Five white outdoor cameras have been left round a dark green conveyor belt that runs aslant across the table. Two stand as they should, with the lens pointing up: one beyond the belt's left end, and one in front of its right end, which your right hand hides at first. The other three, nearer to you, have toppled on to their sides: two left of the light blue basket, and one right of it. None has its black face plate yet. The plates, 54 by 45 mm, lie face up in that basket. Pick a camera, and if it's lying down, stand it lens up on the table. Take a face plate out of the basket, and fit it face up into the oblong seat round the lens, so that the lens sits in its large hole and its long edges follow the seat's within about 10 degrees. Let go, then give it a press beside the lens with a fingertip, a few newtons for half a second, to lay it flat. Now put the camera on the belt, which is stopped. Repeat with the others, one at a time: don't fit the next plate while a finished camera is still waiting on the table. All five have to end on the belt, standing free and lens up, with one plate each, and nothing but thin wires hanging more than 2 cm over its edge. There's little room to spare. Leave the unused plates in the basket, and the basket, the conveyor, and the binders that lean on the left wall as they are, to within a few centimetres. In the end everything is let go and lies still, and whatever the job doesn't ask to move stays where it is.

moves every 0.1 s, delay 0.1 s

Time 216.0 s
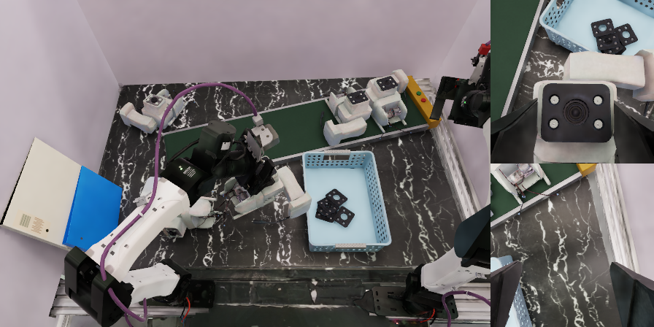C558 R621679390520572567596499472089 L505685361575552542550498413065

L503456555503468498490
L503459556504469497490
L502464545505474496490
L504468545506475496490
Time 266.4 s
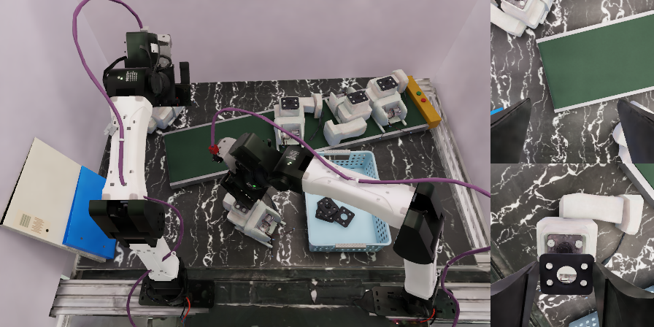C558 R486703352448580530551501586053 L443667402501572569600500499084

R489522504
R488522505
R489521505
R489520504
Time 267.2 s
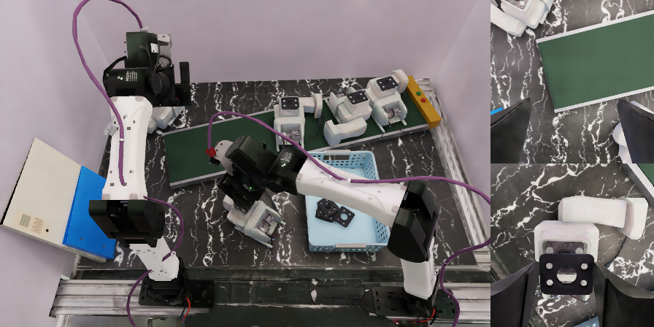C558 R485706352449580530551500586053 L443667402501572569600500499084

R494518502
R494518502
R495517502
R497512501
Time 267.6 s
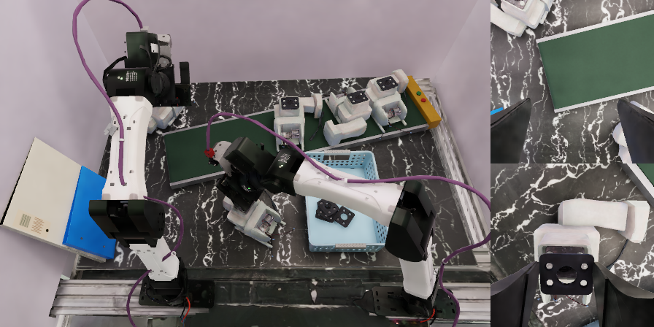C558 R484709353449581531552500585053 L443667402501572569600500499084

R499506500
hold
hold
R502501499
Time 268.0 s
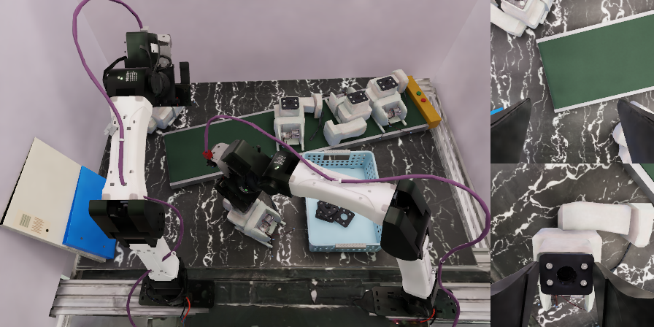C558 R483711353450581531553500585053 L443667402501572569600500499084

R503501499
R502500499
R502500499
R501499499
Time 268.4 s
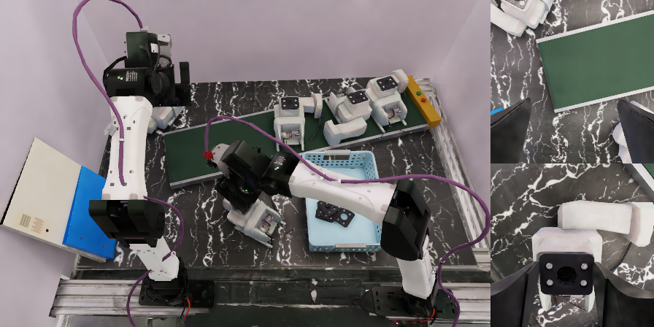C558 R483711353450581531553500585053 L443667402501572569600500499084

R501499499
R501498499
R501498499
R501498499
R500499498500500501500
R500499498
R500498498
R498495499
R498494500
R499494500
R499494500
R499494500
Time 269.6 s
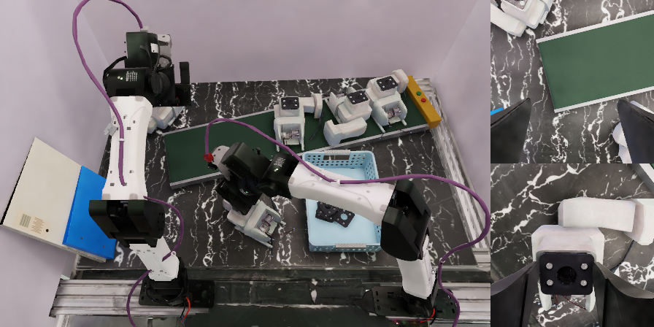C558 R483713352451582530553500585053 L443667402501572569600500499084

R499494500
R499496500
R499498500
hold
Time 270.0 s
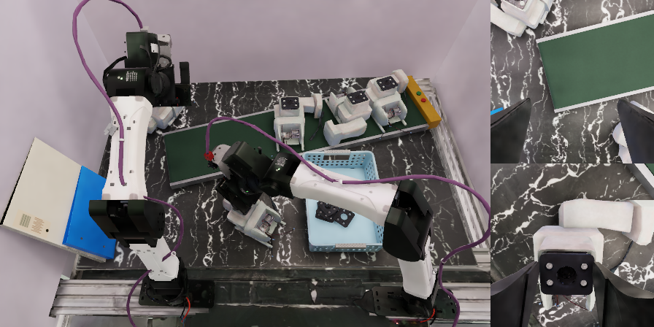C558 R483711352450581531553501585053 L443667402501572569600500499084

hold
hold
R500501500500499500514
R500501500500499500514
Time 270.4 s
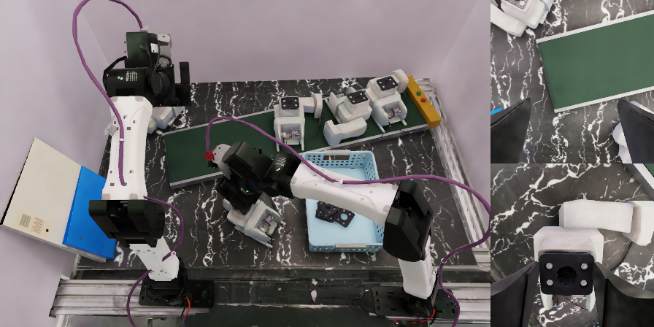C558 R483711352450581531553501585053 L443667402501572569600500499084

R500501500500500500511
hold
hold
hold
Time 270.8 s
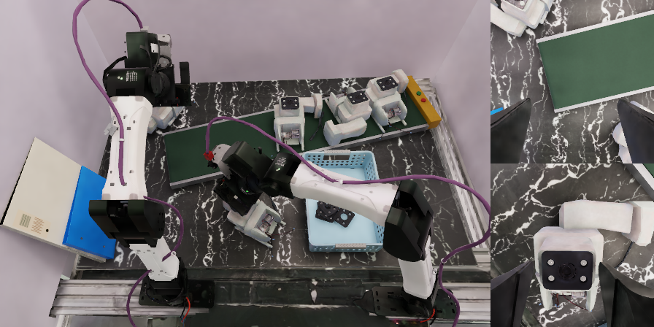C558 R483711352450581531553501585065 L443667402501572569600500499084

hold
R500495500
R500488500
R499481497
R499474494
R499480490
R501490487
R504499487
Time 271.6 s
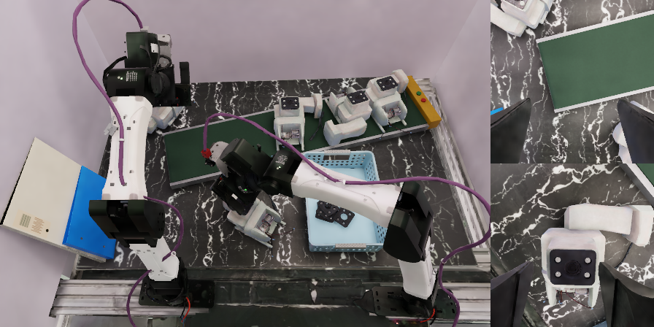C558 R482706351448579531552501585065 L443667402501572569600500499084

R505503489
R506504493500502497500
R505506497
R504506500
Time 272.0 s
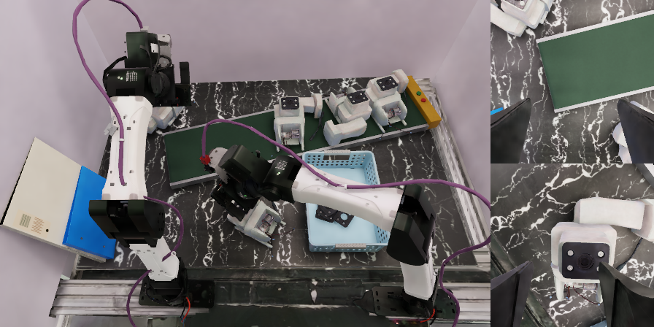C558 R482707347448580530551501586065 L443667402501572569600500499084

R504508501
R502504502
R501500503
R500497503
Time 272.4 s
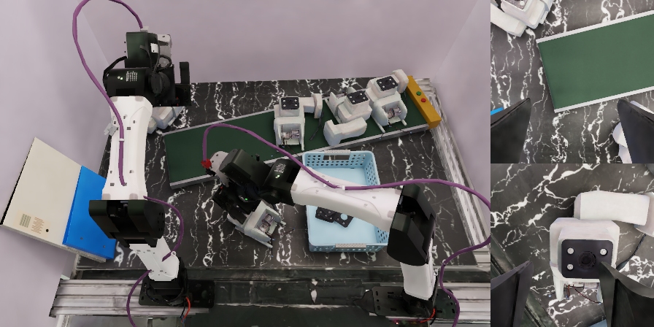C558 R483710346450581529552501586065 L443667402501572569600500499084

R500497503
R501497503
R501497503
R501497502
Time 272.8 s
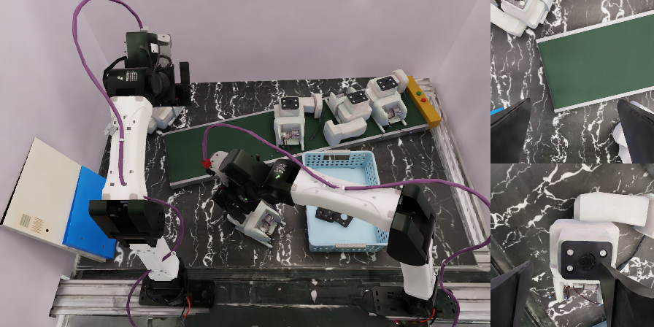C558 R483710347450581530552501585065 L443667402501572569600500499084

R500497502
R500498501
hold
hold
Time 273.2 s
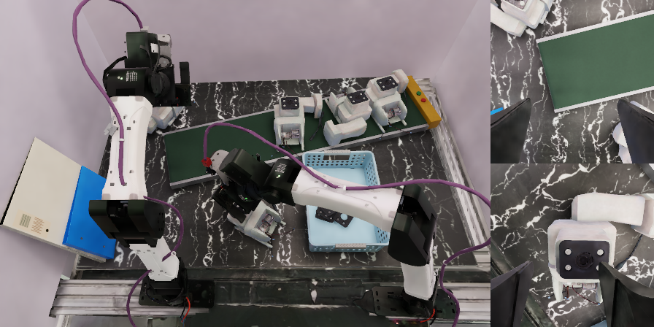C558 R483709347450581531553500585065 L443667402501572569600500499084

hold
R500502500
R500504501
R500509501
R501513501
R501512500
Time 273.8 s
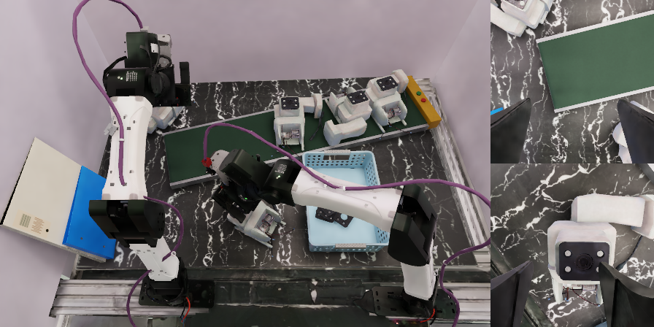C558 R483710347450580532553500585065 L443667402501572569600500499084

R502511500
R501509500
R502510500
R502510500
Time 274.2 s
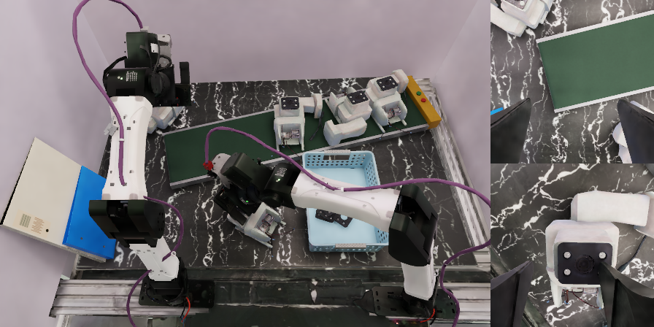C558 R483713347450580532553500585065 L443667402501572569600500499084

R503512499
R504515499
R504514499
R504514499
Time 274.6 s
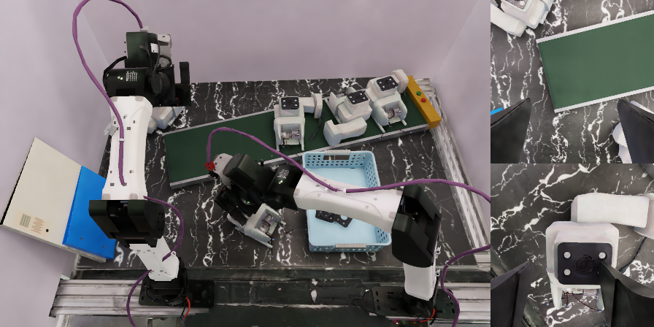C558 R483713347448579533553500585065 L443667402501572569600500499084

R504515499498499497500
R504514499498500497500
R504515499498499497500
R504514498498499497500
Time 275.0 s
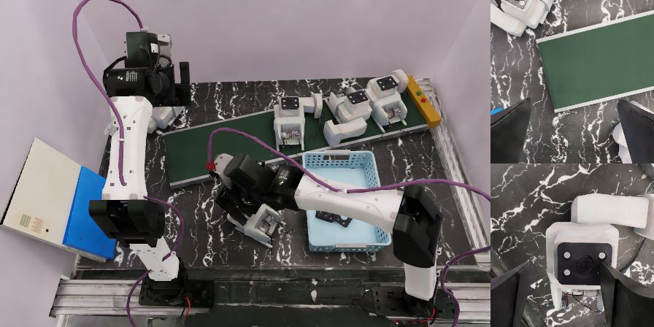C558 R483713347447578533553500585065 L443667402501572569600500499084

R504514498498499496500
R504514497497499496500
R504514497497499496500
R504513497497499496500
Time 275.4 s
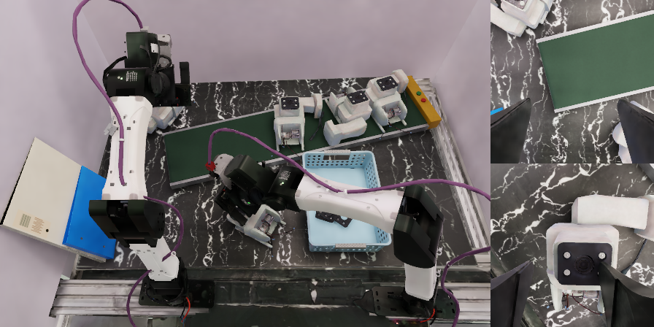C558 R483713347446578533553500585065 L443667402501572569600500499084

R504513497498499496500
R504513497498500496500
R504512497498500496500
R504512497498500496500
R504512498498500496500
R504512498498500496500
R504512498498500496500
R504512498498500496500
R504512498498500496500
R504509498498500496500
R504505498498500496500
R503497499497500496500
R502488499498500496500
R502478500498500498500
R501467499500500501500
R502463501503500506500
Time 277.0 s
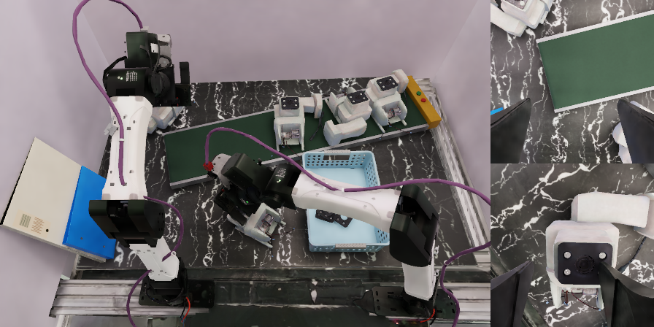C558 R483713347450581531552499585065 L443667402501572569600500499084

R500459503507500512500
R500461505512501520500
R501460506516501526500
R501463508519501531500
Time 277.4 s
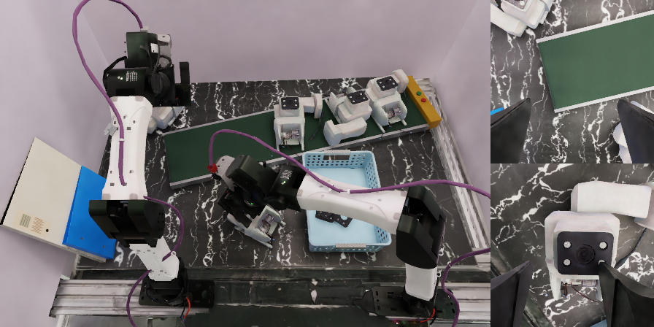C558 R487713345448579532552499585065 L443667402501572569600500499084

R496465511520501534500
R491465516521502535500
R484456521522502535500
R479445523521502533500
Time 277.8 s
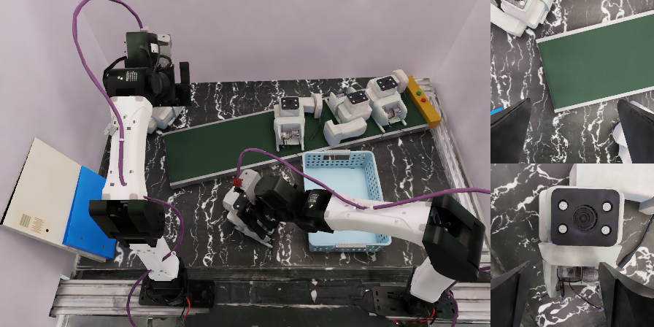C558 R493720342437568537551500586065 L443667402501572569600500499084

R478442523519502531500
R480444522518503528500
R484448520515503524500
R485452518513503521523
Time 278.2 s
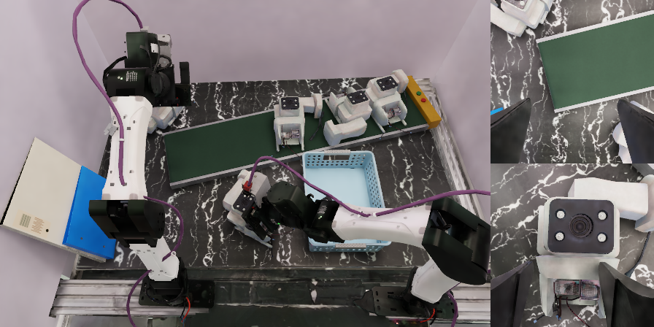C558 R492720344428554543551500586065 L443667402501572569600500499084

R485453518512503518523
R487454517511503516518
R489457516509503514500
R491460514508503512500
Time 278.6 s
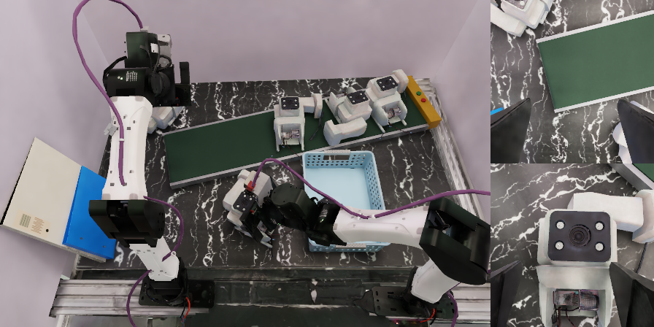C558 R490718345424547545551500586088 L443667402501572569600500499084

R493462513508503511500
R493463513507503511500
R493464513507503511500
R493465512507502510500
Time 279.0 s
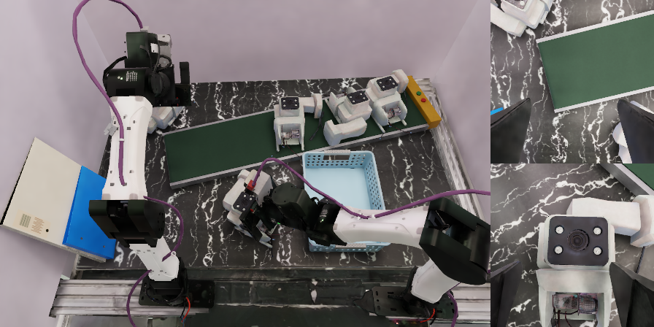C558 R489717346424545546552500585088 L443667402501572569600500499084

R494469509506502508500
R495476505504501506500
R496485502502500504500
R496493501
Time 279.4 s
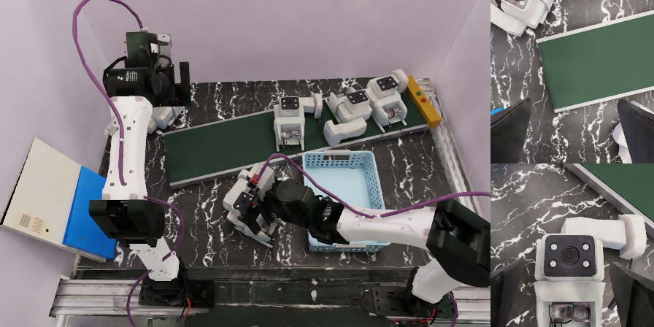C558 R489710348422538550554499584088 L443667402501572569600500499084

R497498500
hold
R499502499
R500504498
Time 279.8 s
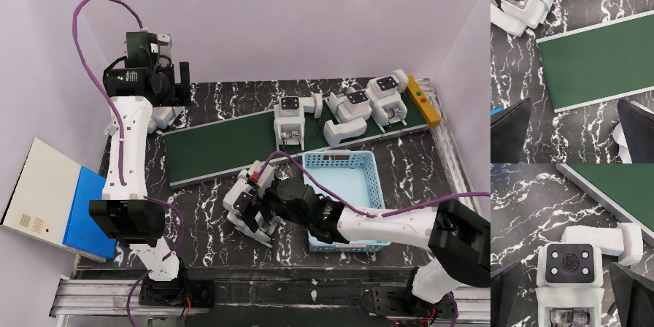C558 R487707349421535551554500584088 L443667402501572569600500499084

R501505498
R501505498
R501505498
R501505499
R501505499
R501505499
R500510501
R499514503499499498500
R496520505
R494523506
R492521505
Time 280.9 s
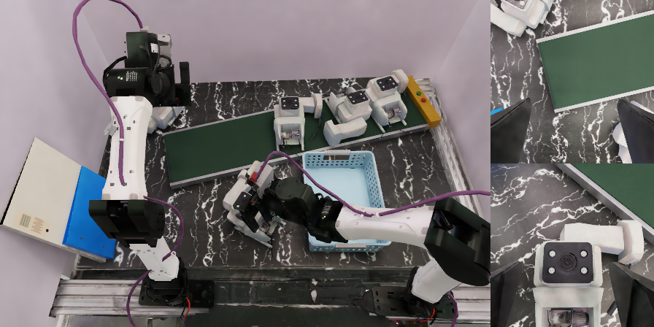C558 R488710350422537550554500584088 L443667402501572569600500499084

R492514504501498502500
R492508504502498503500
R494504503502498503500
R495506503
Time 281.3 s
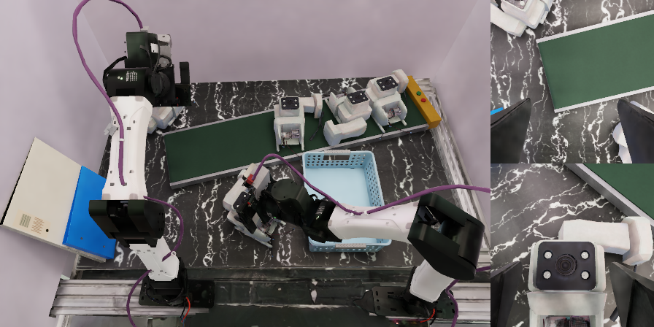C558 R486715351422538549553500585088 L443667402501572569600500499084

R495509502
R495511503
R495512502
R497508502
